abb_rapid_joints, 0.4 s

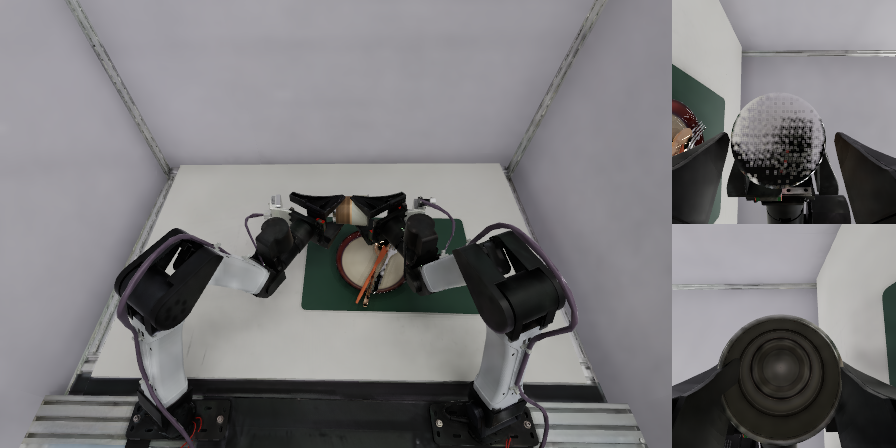R joints 22 108 43 64 -11 90, 433 -65 164, 85 53 -2, -2 -1 -100, 72. L joints -34 114 50 65 -3 -90, 427 -14 166, 85 -52 0, 0 0 100, 86. Camera -114 -34 796, 62 3 -78, 2 -100 -2
T_ROB_R: MoveAbsJ [21.7,108.2,42.7,64.0,-11.1,89.7], vmax, fine, tool0;
T_ROB_R: g_MoveTo 72.1;
T_ROB_L: MoveAbsJ [-34.2,113.6,49.7,64.6,-2.6,-90.0], vmax, fine, tool0;
T_ROB_L: g_MoveTo 86.2;

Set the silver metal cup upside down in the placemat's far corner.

T_ROB_R: g_MoveTo 51.5;
T_ROB_L: MoveAbsJ [-33.7,115.0,51.9,62.8,-1.2,-90.0], vmax, fine, tool0;
T_ROB_L: g_MoveTo 86.6;
